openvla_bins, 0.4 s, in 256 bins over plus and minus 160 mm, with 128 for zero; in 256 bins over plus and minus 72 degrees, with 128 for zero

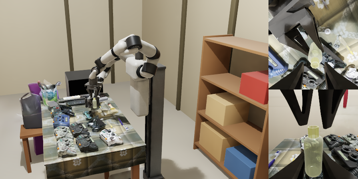R -273 103 1790, 34 15 -93, -94 13 -33, 25. L -274 47 1771, -1 94 35, 97 9 -23, 32. Base. Camera 830, 0 -94 -34

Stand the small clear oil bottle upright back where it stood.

128 128 128 128 128 128 34 129 135 132 128 129 128 86 128 128 128
